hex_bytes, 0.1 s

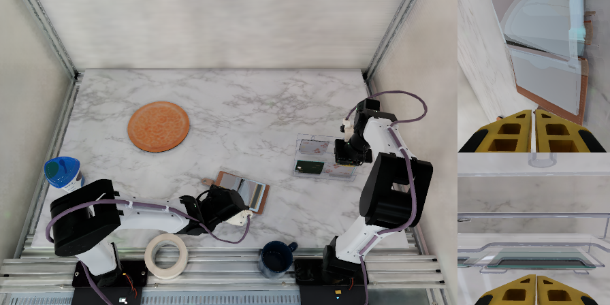R 367 872 478, 0 100 9, 99 1 -10, 0. L -7 894 382, 22 69 69, -34 72 -60, 1. Camera 944, 1 86 51, 100 -1 0

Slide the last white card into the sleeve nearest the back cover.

8028018058017F97FFFFF7B581B8017E781881AFFF
